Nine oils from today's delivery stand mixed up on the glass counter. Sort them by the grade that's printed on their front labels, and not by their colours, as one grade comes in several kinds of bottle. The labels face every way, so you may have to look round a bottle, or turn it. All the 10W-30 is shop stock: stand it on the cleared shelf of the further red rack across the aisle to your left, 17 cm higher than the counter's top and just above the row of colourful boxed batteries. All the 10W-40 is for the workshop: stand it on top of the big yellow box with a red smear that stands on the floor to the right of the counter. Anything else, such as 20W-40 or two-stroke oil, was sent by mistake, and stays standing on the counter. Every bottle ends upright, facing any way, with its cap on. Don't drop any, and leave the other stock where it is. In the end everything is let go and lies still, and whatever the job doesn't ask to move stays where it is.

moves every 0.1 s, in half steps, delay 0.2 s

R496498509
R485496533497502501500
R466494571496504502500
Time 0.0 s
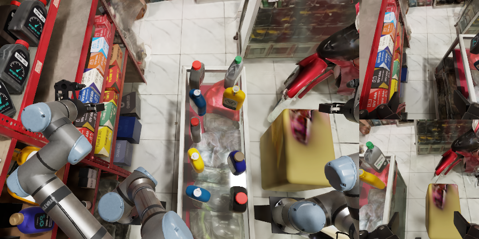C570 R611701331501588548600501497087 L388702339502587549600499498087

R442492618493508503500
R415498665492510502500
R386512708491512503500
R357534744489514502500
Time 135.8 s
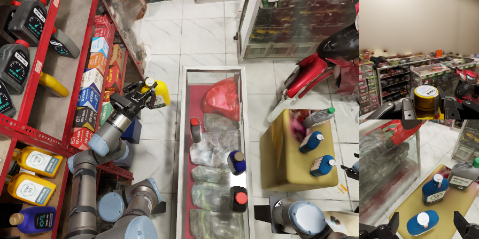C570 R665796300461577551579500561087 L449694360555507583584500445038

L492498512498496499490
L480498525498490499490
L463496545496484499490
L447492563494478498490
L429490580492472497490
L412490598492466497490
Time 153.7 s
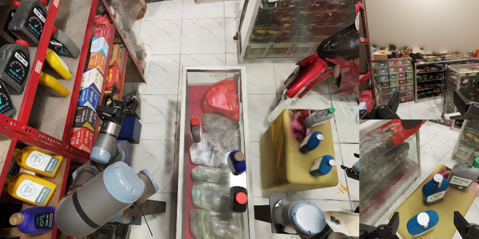C570 R665796300461577551579500561087 L415717367523504597597500477087

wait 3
L512502501500504500500
L543508497500514500500
L594516493500528500500
L654526483501546498500
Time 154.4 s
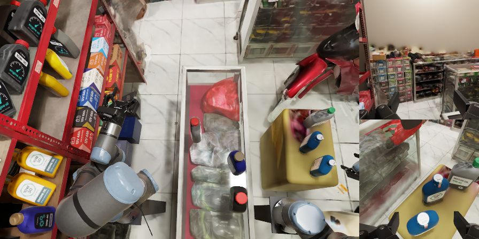C570 R665796300461577551579500561087 L416718366524504597597500476087

L713536463501566498500
L769548433501584498500
L723540438501570498500
L751550404501580498500
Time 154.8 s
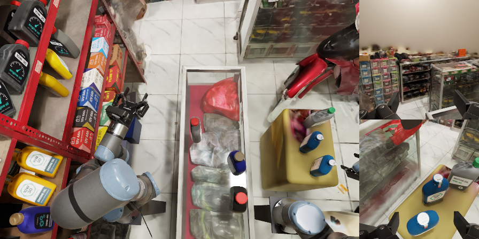C570 R665796300461577551579500561087 L436721364544504590590500456087

L772560362501590498500
L720550381501572498500
L743564333501586498500
L676548368501564498500
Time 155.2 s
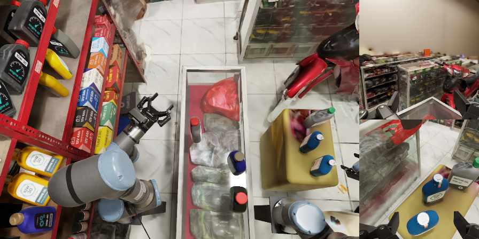C570 R665796300461577551579500561087 L467727352572503570570499428087

L701562317501578498500
L648548356500558500500
L670562299501574498500
L626548342500556500500
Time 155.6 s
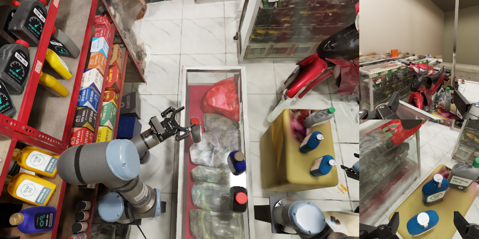C570 R665796300461577551579500561087 L491734334589502545545499411087

L640562286501572498500
L637572243501582498500
L608560283501568498500
L596568254501574498500
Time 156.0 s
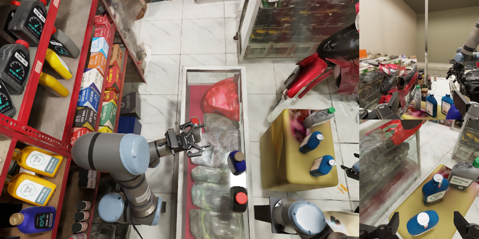C570 R665796300461577551579500561087 L508741311598502519519500402087

L576570248501574498500
L553554300500558500500
L539554302500556500500
L525546327500548500500
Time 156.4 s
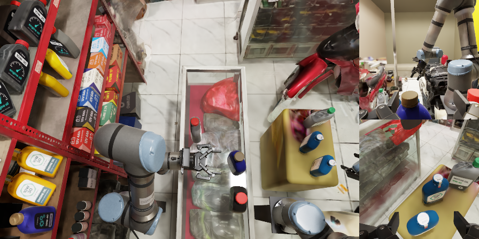C570 R665796300461577551579500561087 L520749282599501488488500401087

L516538359500538500500
L509528400500526500500
L504518440500516500500
L502510468500508500500
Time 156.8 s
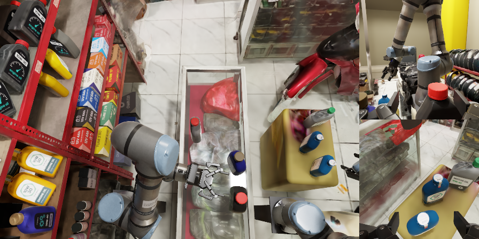C570 R665796300461577551579500561087 L523753264596501472472500404087

L501504484
L500502493
hold
hold
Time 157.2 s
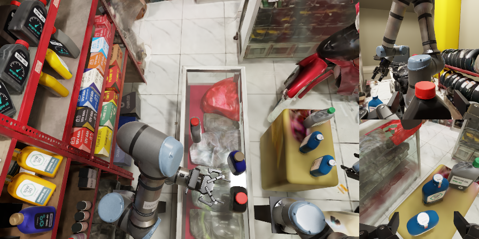C570 R665796300461577551579500561087 L523755258594501467467500406087

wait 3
L512502496500500500491
L522506493500500500491
L523506494500500500491
L527506492
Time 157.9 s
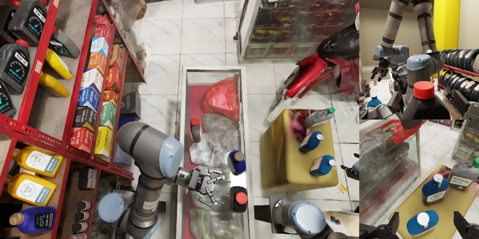C570 R665796300461577551579500561087 L524755258594501467467500406087

L528506490500500500494
L528506490
L528508490
L528508490
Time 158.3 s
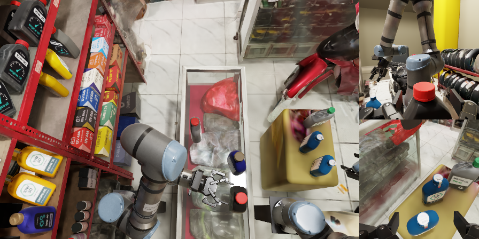C570 R665796300461577551579500561087 L527756257594501466466500406078

L527508492
L526506493
L519504496
L518504495
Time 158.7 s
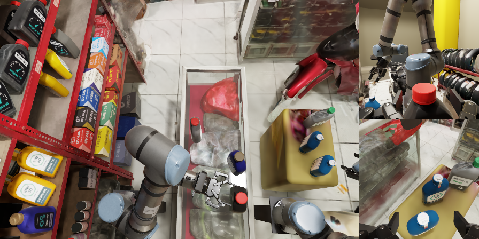C570 R665796300461577551579500561087 L530757256594501466466500406078

L515504496
L515504496
L515504496
L515504496
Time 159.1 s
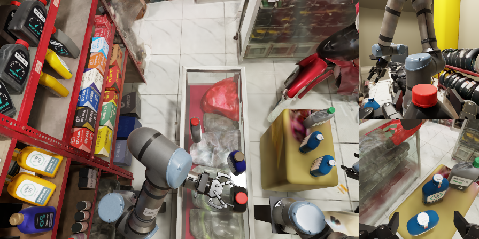C570 R665796300461577551579500561087 L532757255594501466466500406078

L514502497
L514502497
L510502500
L508502498
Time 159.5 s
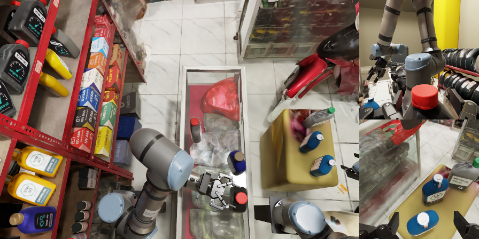C570 R665796300461577551579500561087 L534758254594501466466500406078

L508502498
L508502498
L508502498
L508502498
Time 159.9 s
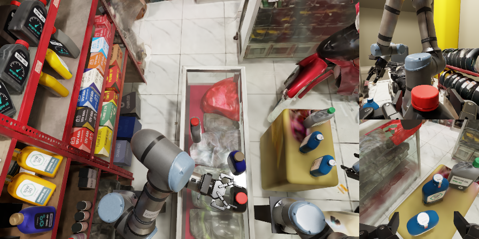C570 R665796300461577551579500561087 L535758254594501466466500406078

L508502498
L508502498
L508502498
L508502498
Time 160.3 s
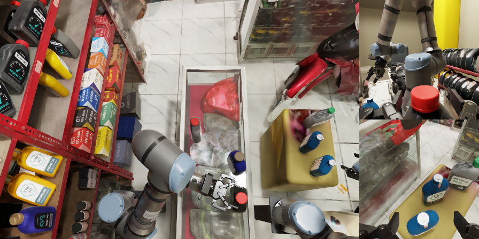C570 R665796300461577551579500561087 L536758253594501466466500406078

L508502498
L508502498
L507502500
L504500501498500499460
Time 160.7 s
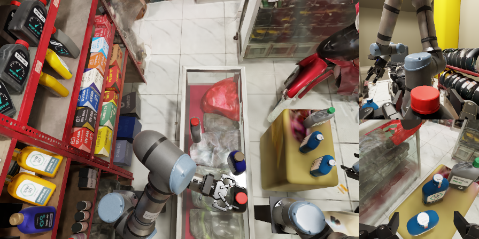C570 R665796300461577551579500561087 L537758253594501466466500406078

L503500502498500499460
L502500501500500500460
hold
L500500500500500500460
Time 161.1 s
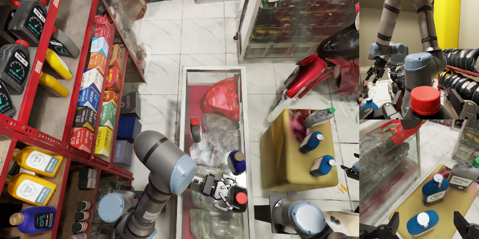C570 R665796300461577551579500561087 L537758253594501466466500406072

L500500500500500500460
L500500500500500500460
L500500500500500500460
L500500500500500500460
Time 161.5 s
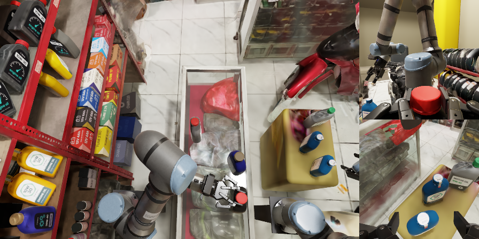C570 R665796300461577551579500561087 L537759253594501466466500406047

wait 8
L500476500
L499452502
L495426511500484500490
L490408522500470500490
L485408533500454500490
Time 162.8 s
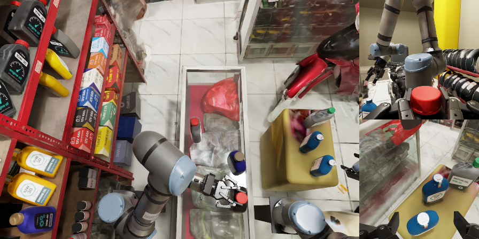C570 R665796300461577551579500561087 L537755253594501467467500406047

L480412540500444500490
L477420545501440498490
L475424548501436498490
L474428550501434498490
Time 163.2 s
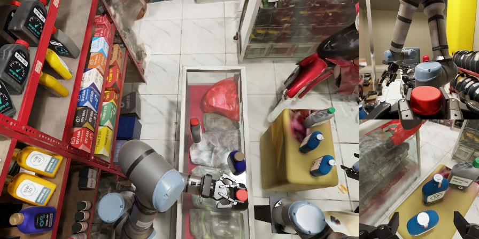C570 R665796300461577551579500561087 L536745257599501485485500401047

L473428551500434500490
L471430550500434500490
L471430550500434500490
L469430549500432500490
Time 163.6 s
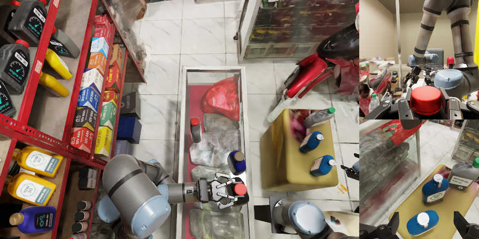C570 R665796300461577551579500561087 L533736263599501513513500401047

L469428549501432498490
L469426549501432498490
L469426549501432498490
L469426549501434498490
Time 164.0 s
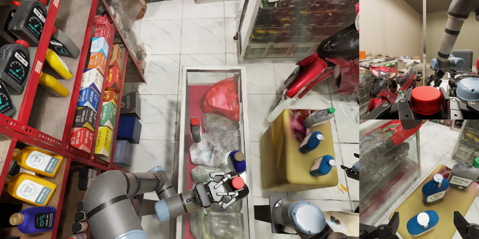C570 R665796300461577551579500561087 L530729270592502540540500408047

L468426548501434498490
L469424546501434498490
L469424546501432498490
L469424546501432498490
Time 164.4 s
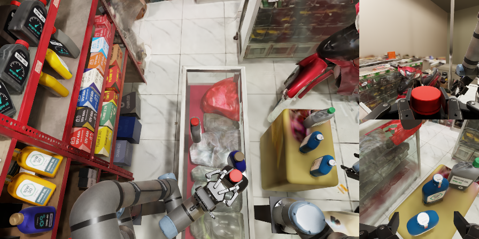C570 R665796300461577551579500561087 L527722275579502561561500421047

L467424545501432498490
L467426545500432500490
L468428544500434500490
L469430542500434500490
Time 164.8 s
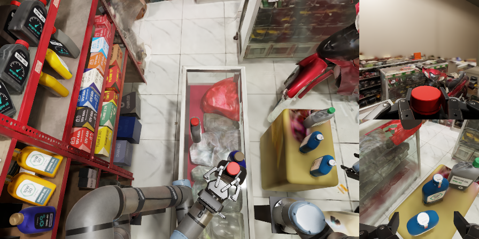C570 R665796300461577551579500561087 L523712282556501583583501444047

L469432542500436500490
L474442535500444500490
L478452529501454498490
L485466519501468498490
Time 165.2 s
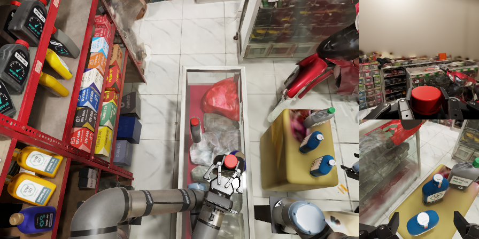C570 R665796300461577551579500561087 L520704287532501595595501468047

L492478512499480497490
L496488507500490500490
L498494503
L499496502
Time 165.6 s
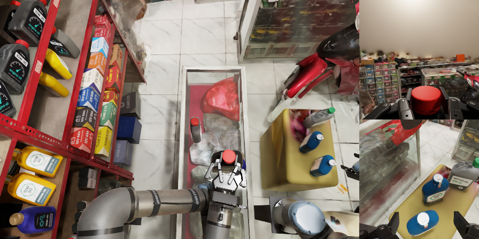C570 R665796300461577551579500561087 L518700289520501598598500480047

hold
L497498508500498500490
L487498530500492500490
L472500563500484500490
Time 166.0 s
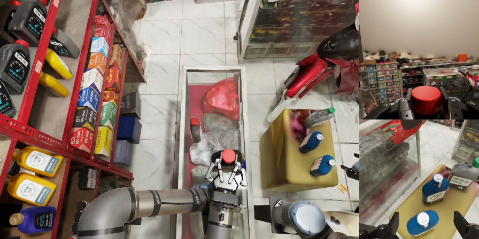C570 R665796300461577551579500561087 L518700290519501598598501481047

L449502603498474499490
L424502644498462499490
L394504679500452500490
L359504709501442498490
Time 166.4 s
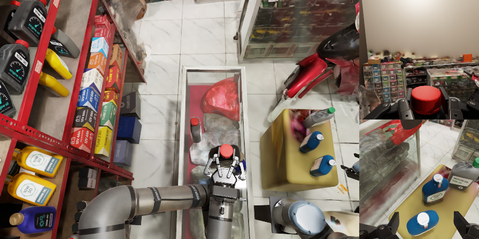C570 R665796300461577551579500561087 L515700298511501599599501489047

L380502667501452498490
L351504682500446500490
L320506692500440500490
L348506653500450500490
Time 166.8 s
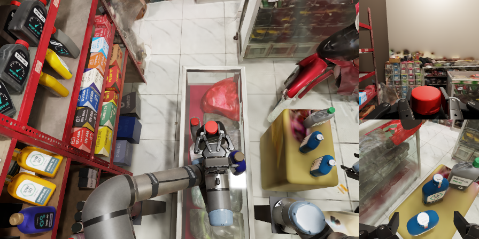C570 R665796300461577551579500561087 L500700320490501599599500510047

L308506667500442500490
L269506670500434500490
L308506634500446500490
L265508638500436500490
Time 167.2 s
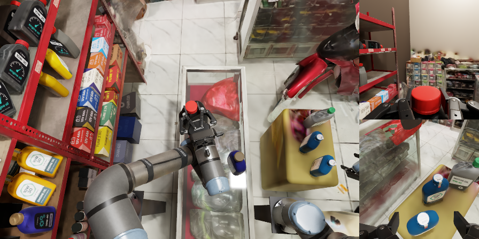C570 R665796300461577551579500561087 L479700341467501594594500533047

L229508630500428500490
L276508600500442500490
L235508592500434500490
L304506558500452500490
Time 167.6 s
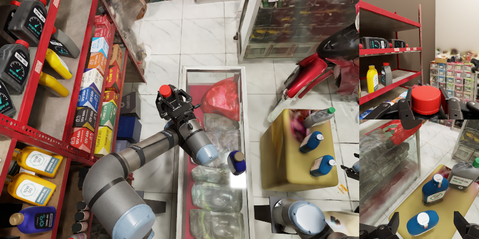C570 R665796300461577551579500561087 L455701356445501584584500555047

L262506552500442500490
L225506539500434500490
L273506525500446500490
L243506510500438500490
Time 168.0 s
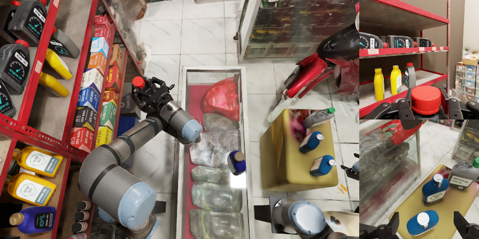C570 R665796300461577551579500561087 L423702366425501566566500575047

L229508491500436500490
L284506487500448500490
L269508470500444500490
L271506454500444500490
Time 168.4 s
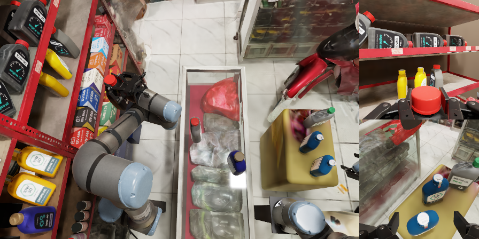C570 R665796300461577551579500561087 L392702368410501544544500590047

L265506438500442500490
L273506429500444500490
L300506425500450500490
L337506431500458500490
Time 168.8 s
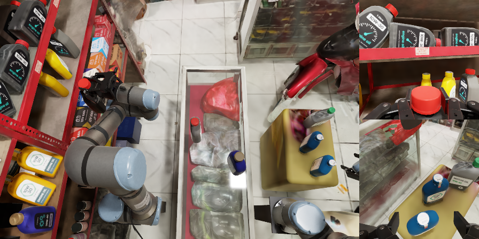C570 R665796300461577551579500561087 L369702363403501525525500597047

L383506445500470500490
L425504464500480500490
L457504478500488500490
L479502488
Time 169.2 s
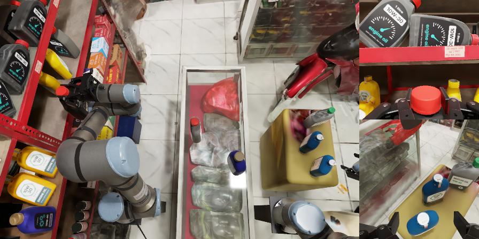C570 R665796300461577551579500561087 L347703355400501506506500600047

L490502493
L495502497
hold
hold
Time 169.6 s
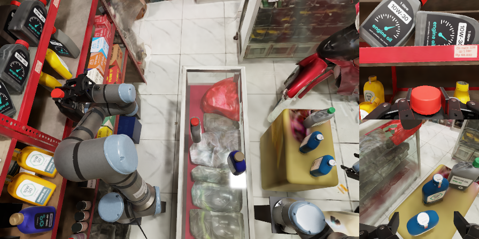C570 R665796300461577551579500561087 L344703353400501503503500600047

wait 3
L487500501
L477500502
L473500501
L466500501
L461500500
L463498501
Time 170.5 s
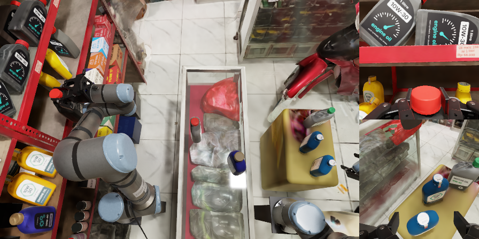C570 R665796300461577551579500561087 L342703353400501503503500600047

L461498500
L458498501
L461498500
L460498499
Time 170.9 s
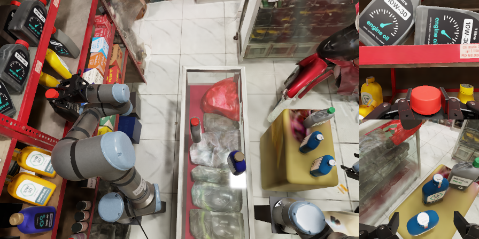C570 R665796300461577551579500561087 L337704354400501503503500600047

L458498501
L461498500
L461498500
L458498501
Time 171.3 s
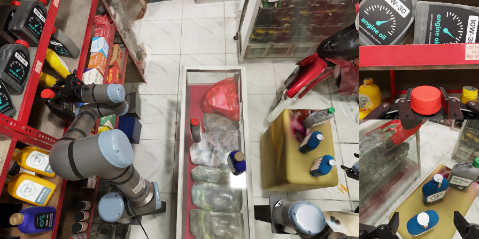C570 R665796300461577551579500561087 L332704354400501503503500600047

L461498500
L458498501
L457498503
L462498503
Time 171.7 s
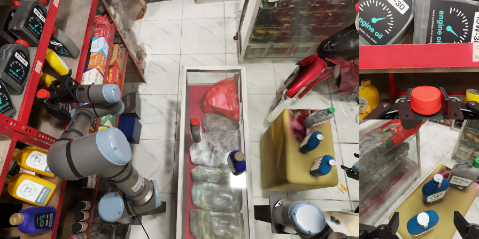C570 R665796300461577551579500561087 L327704354400501503503500600047

L460498502
L457498503
L463498501
L460498502
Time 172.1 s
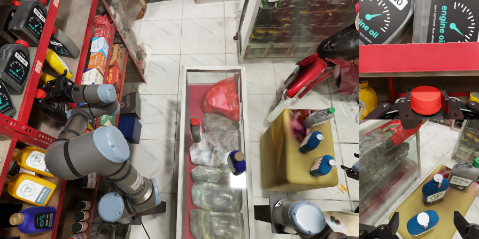C570 R665796300461577551579500561087 L323704354400501503503500600047

L457498503
L460498502
L460502502
L460508502
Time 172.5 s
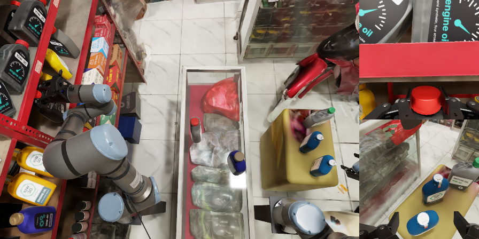C570 R665796300461577551579500561087 L317704354400501503503500600047

L464508503
L470516501
L473522501
L477526502
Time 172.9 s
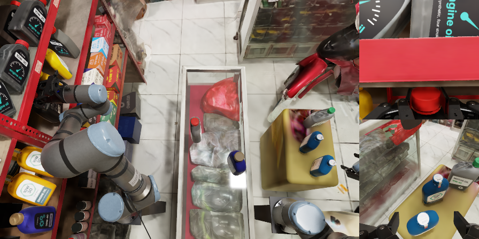C570 R665796300461577551579500561087 L313705354400501503503500600047

L483522500
L486522500
L487522501
L490522500
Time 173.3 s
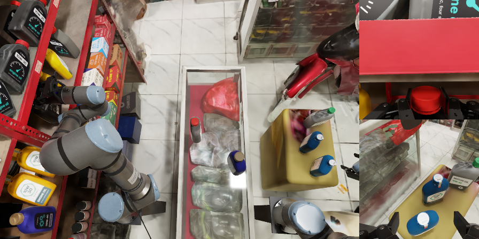C570 R665796300461577551579500561087 L310707354400501503503500600047

L490522500
L490520500
L492518502
L493518500
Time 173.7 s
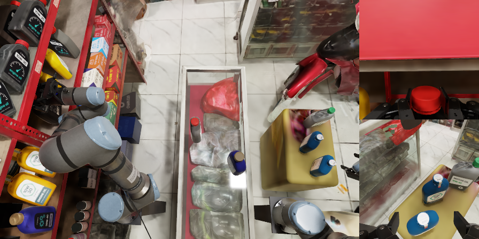C570 R665796300461577551579500561087 L309710354400501503503500600047

L493516500
L493516500
L494514501
L494512501
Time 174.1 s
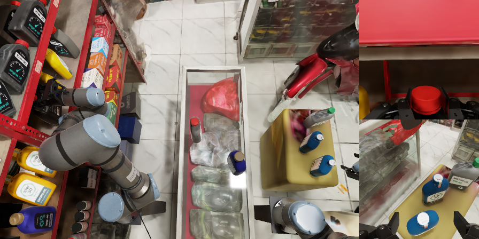C570 R665796300461577551579500561087 L308712354400501503503500600047

L496512499
L496510499
L496510499
L497508501
